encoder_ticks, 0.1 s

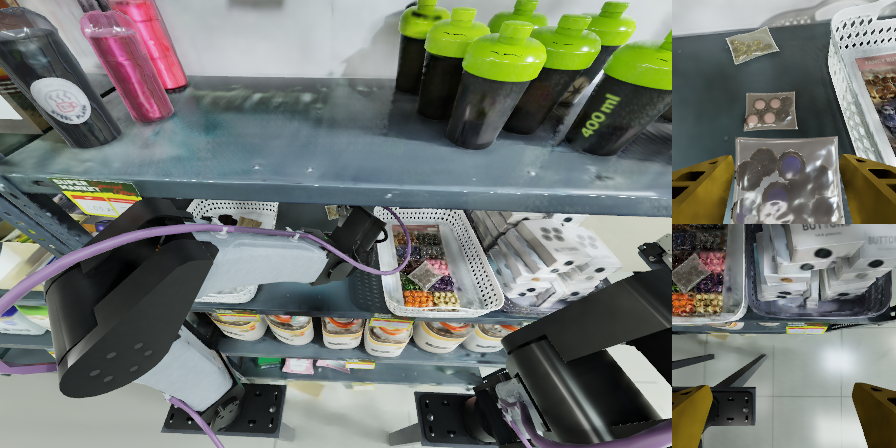R joints -79 68 73 -89 -27 -79, 110 -395 222, 46 0 -89, 2 -100 1, 93. L joints -45 91 47 -6 -26 -29, 326 7 86, 73 -10 -68, -12 -99 2, 70. Camera -57 27 584, 67 2 -74, 4 -100 0
1153,2824,2875,1039,1741,1153,93,1533,3083,2588,1981,1747,1721,70

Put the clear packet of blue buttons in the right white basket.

1153,2824,2875,1039,1741,1153,93,1426,3121,2717,1864,1662,1651,63
